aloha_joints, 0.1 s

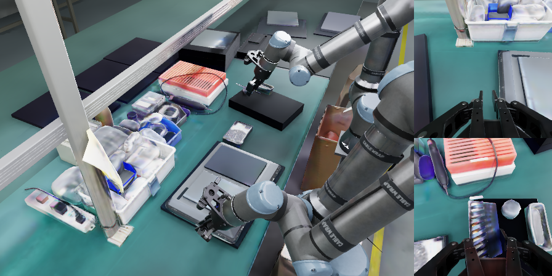R joints -75 -92 -131 -28 80 26, 510 -399 114, 35 -8 -93, -22 -98 0, 51. L joints -54 -71 -162 -6 70 30, 383 349 94, 59 0 -81, 0 -100 0, 22. Camera 108 835 936, 35 -67 -66, -89 -45 -1
[-0.941, -1.246, -2.833, -0.106, 1.219, 0.529, 0.25, -1.310, -1.599, -2.289, -0.497, 1.403, 0.446, 0.58]

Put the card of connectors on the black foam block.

[-0.941, -1.246, -2.833, -0.106, 1.219, 0.529, 0.26, -1.318, -1.595, -2.298, -0.492, 1.406, 0.453, 0.12]
